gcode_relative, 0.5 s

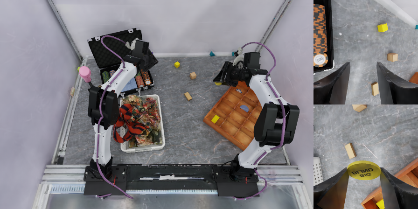R 437 -260 161, 61 40 -69, 2 -87 -48, 48. L 546 85 170, 73 -19 -65, 28 -79 55, 41. Camera -155 38 960, 49 3 -87, 1 -100 -2

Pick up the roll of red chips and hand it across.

T1 G91 G1 X-77.0 Y-69.4 Z-33.7 A-11.8 B22.0 C-19.6 S37.2
T2 G91 G1 X-6.3 Y51.1 Z-32.9 A19.6 B7.7 C0.0 S40.9
